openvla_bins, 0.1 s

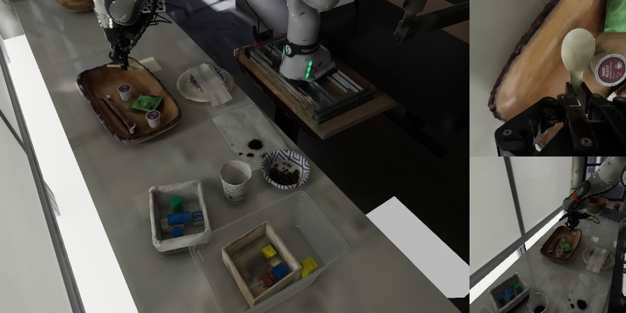R -405 -335 1294, -1 66 75, -21 74 -65, 12. Camera 871, 0 -65 -76

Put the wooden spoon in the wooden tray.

125 136 137 128 128 128 0
